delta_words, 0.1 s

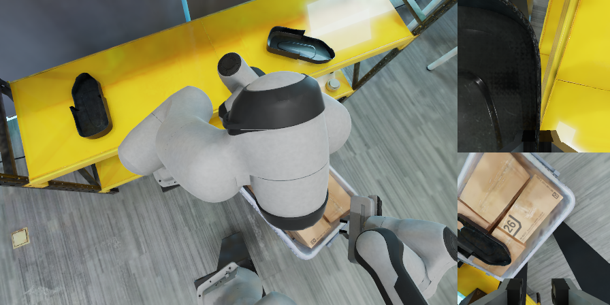R 379 760 -74, -34 94 3, -19 -3 -98, 23. L 70 790 423, 24 95 20, -58 -2 81, 2. Camera 906, 0 97 23, 100 0 0

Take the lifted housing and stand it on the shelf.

R right 17 up 7 near 42 tipaway 0 open 3 L left 54 away 30 ccw 12 close 2
